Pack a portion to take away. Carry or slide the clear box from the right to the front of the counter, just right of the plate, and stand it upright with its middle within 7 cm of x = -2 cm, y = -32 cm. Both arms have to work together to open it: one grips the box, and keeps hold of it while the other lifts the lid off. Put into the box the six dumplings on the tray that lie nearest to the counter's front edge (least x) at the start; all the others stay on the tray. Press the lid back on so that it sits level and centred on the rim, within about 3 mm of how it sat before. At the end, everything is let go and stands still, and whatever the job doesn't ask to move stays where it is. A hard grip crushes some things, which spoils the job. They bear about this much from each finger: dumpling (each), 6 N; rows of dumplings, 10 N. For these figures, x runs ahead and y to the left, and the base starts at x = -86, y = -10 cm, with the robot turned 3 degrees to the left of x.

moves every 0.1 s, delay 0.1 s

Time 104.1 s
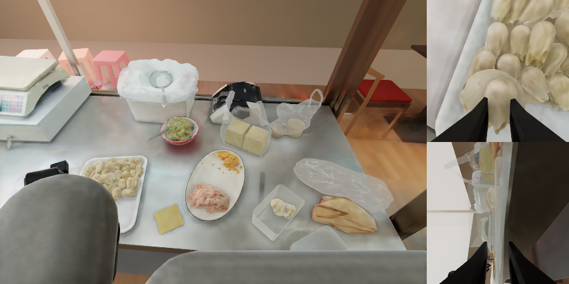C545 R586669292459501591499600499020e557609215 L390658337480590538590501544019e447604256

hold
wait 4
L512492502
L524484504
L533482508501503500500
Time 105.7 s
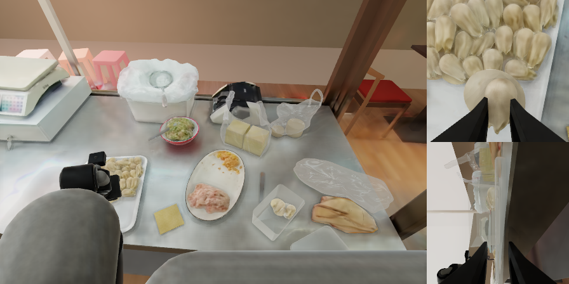C545 R586669292459501591499600499020e557609215 L421651341489589545597499525019e455609248

L535496508503509502500
L535496508504509502500
L534495508504508502500
L534496507504508502500e497499494
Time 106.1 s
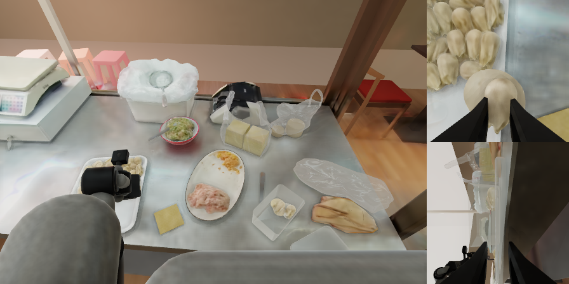C545 R586669292459501591499600499020e557609215 L436651344496587549599498512019e457610245

L534495508504509502500e494498495
L535495506503509502500
L534494506504509502500
L534494505504509502500
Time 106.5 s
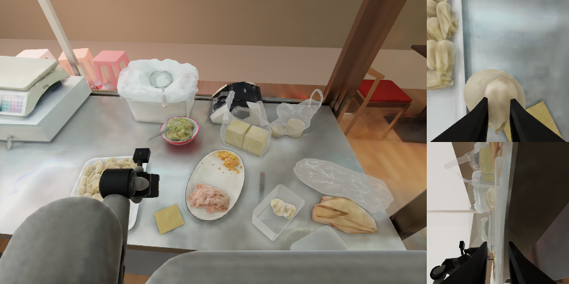C545 R586669292459501591499600499020e557609215 L451650346502585553600498499019e456610243

L533495504504508502500
L534494504503508502500
L533494503502508502500e496497505
L534493503501508502500
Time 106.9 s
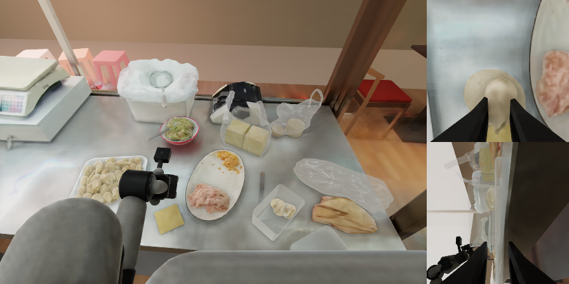C545 R586669292459501591499600499020e557609215 L467650346509584553599499485019e456610242

L534492504501508502500
L535492503501508501500
L533494500501507502500
L533495500501507502500
